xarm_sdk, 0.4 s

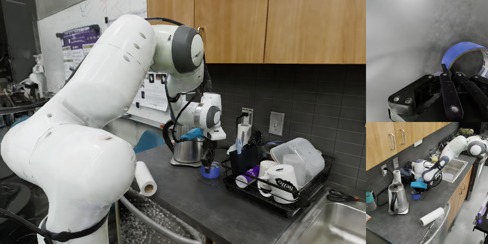R 630 254 48, -1 3 -100, 92 38 0, 6. Camera -99 -395 520, 65 72 -25, 74 -67 -1
arm.set_servo_cartesian([630.3, 253.9, 48.4, 180.0, -1.7, 112.5])
arm.set_gripper_position(54)

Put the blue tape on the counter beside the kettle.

arm.set_servo_cartesian([633.9, 257.6, 39.0, 180.2, -0.2, 111.4])
arm.set_gripper_position(0)
